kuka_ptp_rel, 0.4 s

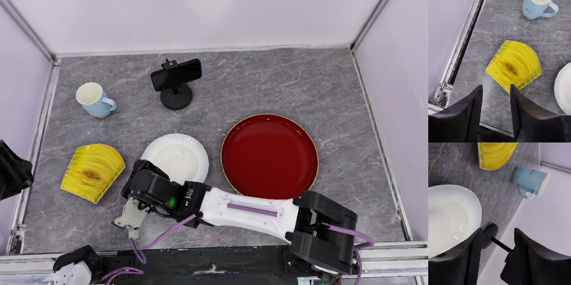R joints 69 108 75 -4 11 -84, 241 164 143, 43 68 -60, 32 50 80, 40. L joints 21 47 73 -61 0 0, 202 381 305, 76 29 -59, 35 -94 -1, 33. Camera 11 -26 848, 39 0 -92, -3 -100 -1

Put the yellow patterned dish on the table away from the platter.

R: PTP_REL {A1 0.04, A2 0.03, A3 0.23, A4 -0.11, A5 0.04, A6 0.04}
R: GRIP(40.6)
L: GRIP(32.4)
